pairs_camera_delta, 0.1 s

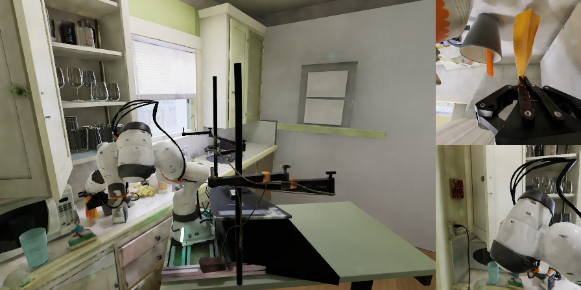R -709 277 1217, -56 40 73, -72 20 -66, 5. Camera 715, 0 -97 -23

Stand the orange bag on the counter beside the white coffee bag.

position x=+8 y=+7 z=-4 rotation rx=+0.5 ry=+0.7 rz=+1.5 grip=-5
